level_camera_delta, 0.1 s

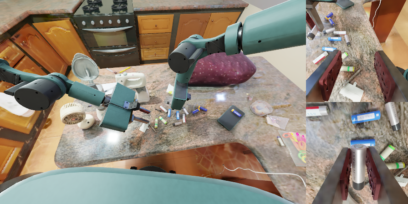R 109 424 272, 0 100 0, -22 0 -98, 13. L -25 363 173, 81 58 -7, -9 0 -100, 33. Base. Head 5 57. Camera 523, 0 84 55, 100 -1 0

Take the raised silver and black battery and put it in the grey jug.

R470480461500494500487 L500500500500500500499 B500500500
